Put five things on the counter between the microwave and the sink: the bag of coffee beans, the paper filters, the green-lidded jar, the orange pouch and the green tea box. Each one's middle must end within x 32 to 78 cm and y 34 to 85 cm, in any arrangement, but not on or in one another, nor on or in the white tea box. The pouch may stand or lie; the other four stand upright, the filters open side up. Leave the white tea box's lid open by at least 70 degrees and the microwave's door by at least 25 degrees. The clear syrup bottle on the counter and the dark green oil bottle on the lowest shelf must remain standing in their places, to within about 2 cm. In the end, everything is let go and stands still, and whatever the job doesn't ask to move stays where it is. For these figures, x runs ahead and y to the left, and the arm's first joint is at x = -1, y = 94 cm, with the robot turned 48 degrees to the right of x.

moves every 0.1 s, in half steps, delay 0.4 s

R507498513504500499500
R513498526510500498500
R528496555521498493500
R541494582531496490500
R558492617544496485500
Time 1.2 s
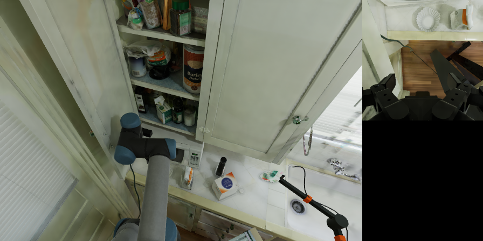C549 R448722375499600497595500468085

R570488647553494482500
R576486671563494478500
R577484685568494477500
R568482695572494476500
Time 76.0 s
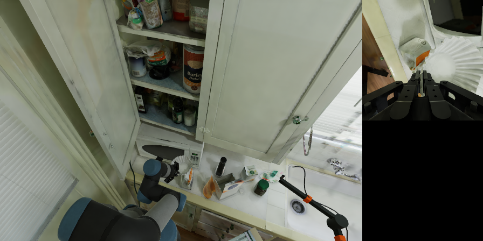C549 R500769378541587529551452572004

R710466410502518500496
R711472406502518501496
R710480400502516501496
R709488396505514503496
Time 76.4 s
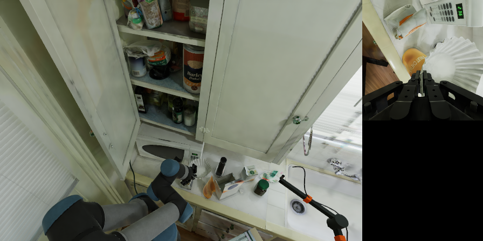C549 R522762370544586524556452567004

R709504396505512505496
R707516396505510505496
R706538403507508504496
R705558411508506506496
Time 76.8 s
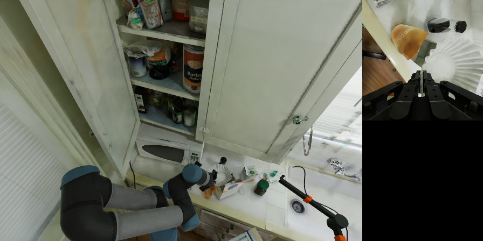C549 R550759358545587521562452562004

R699584423508502506496
R694604435508500506496
R687626447510498508496
R679640457510498508496
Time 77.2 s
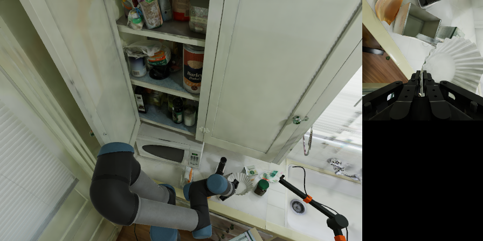C549 R574761346544587521566452558004

R672656469510496508496
R663664477510496508496
R655674486510494508496
R650680491510494508496
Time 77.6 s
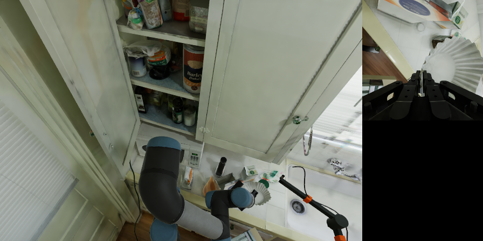C549 R597773339542588525567452556004

R636680501508494506496
R624676508508494506496
R601658516505494505496
R580640523505496503496
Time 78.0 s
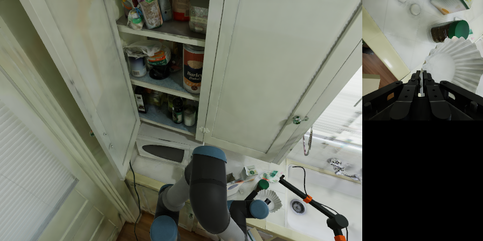C549 R617793337538588529568452556004

R556618525
R539600525
R526580520
R514564515
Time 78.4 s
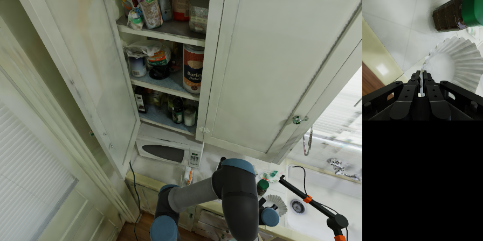C549 R631812337535588532568452556004

R509544510500498500527
R504530507500498500527
R501518504500500500527
R501512504500500500527
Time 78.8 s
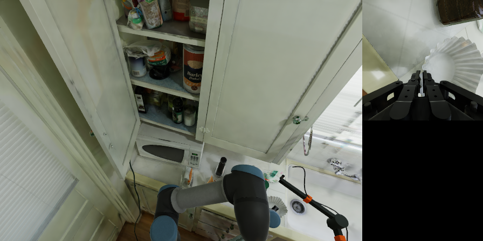C549 R635822340535588533568452556004

R500508502500500500521
R500506502500500500506
R500504502
R500504502
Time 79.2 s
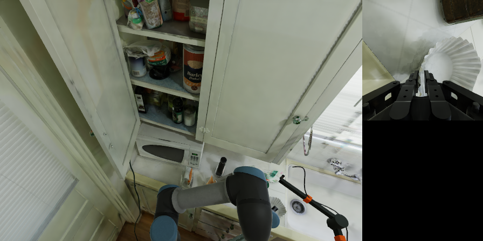C549 R636826340535588533568452556026

hold
hold
hold
hold
